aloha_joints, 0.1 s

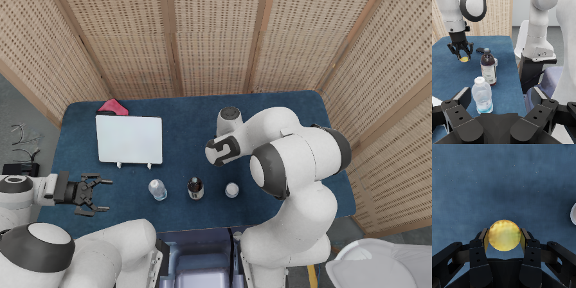R joints 0 12 18 -146 -9 156 67, 427 -105 69, -1 0 -100, -100 -5 1, 44. L joints 18 -25 45 -158 -20 86 102, 179 318 260, 4 -91 -42, -100 -5 0, 85. Camera -82 -31 1149, 46 -3 -89, -2 -100 2
[0.320, -0.442, 0.784, -2.761, -0.348, 1.495, 1.780, 1.00, -0.004, 0.203, 0.306, -2.548, -0.153, 2.728, 1.174, 0.52]

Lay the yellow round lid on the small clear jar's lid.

[0.320, -0.442, 0.784, -2.761, -0.348, 1.495, 1.780, 1.00, -0.017, 0.114, 0.333, -2.664, -0.093, 2.769, 1.138, 0.05]
